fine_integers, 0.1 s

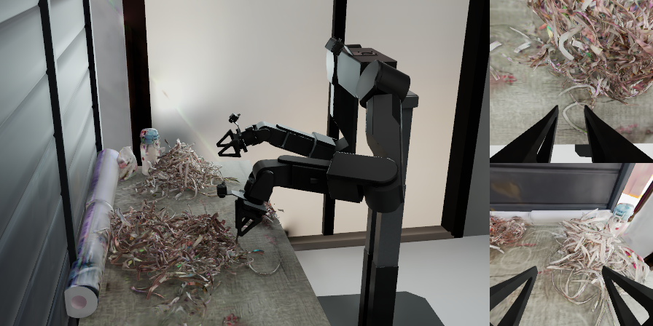R 442 -230 168, 93 -1 -37, 0 -100 1, 99. L 430 365 140, 38 1 -92, 4 -100 0, 39. Camera 572 1780 848, -10 -93 -34, -99 11 0
44196,-23038,16848,25926,88,17532,9892,43008,36536,13957,-30761,-565,-6138,3904

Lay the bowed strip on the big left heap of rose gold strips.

44196,-23038,16848,25925,88,17532,9892,39742,37048,12713,-30814,-101,-5858,3984
